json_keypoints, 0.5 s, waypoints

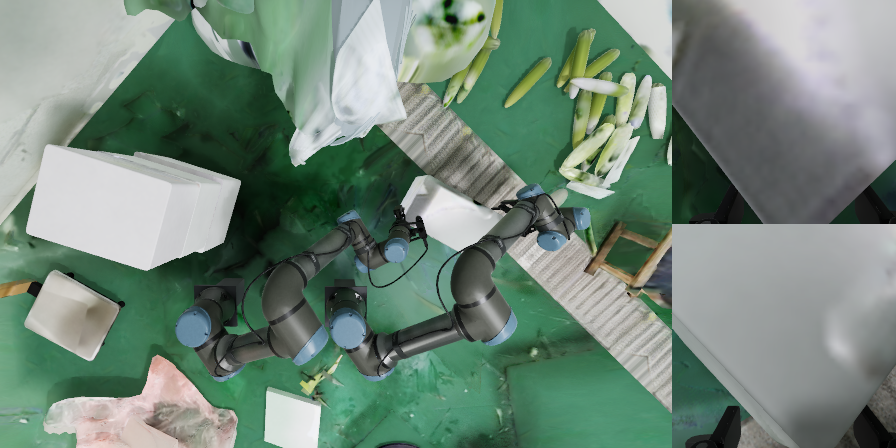R 341 -850 159, -7 57 -82, 95 28 11, 76. L 338 -486 162, 28 -28 -92, -93 -34 -18, 75. Camera 452 -213 1565, -10 0 -99, 1 -100 0
{"right": {"points": [348.5, -917.6, 257.6, 294.8, -862.9, 153.5, 386.4, -836.4, 164.5]}, "left": {"points": [304.5, -452.6, 272.0, 293.7, -502.3, 153.3, 382.0, -470.3, 170.2]}}

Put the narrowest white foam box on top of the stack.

{"right": {"points": [349.1, -913.8, 247.4, 295.1, -859.1, 143.5, 386.9, -832.3, 154.5]}, "left": {"points": [303.8, -456.1, 258.7, 292.0, -505.0, 139.6, 381.4, -473.7, 156.8]}}
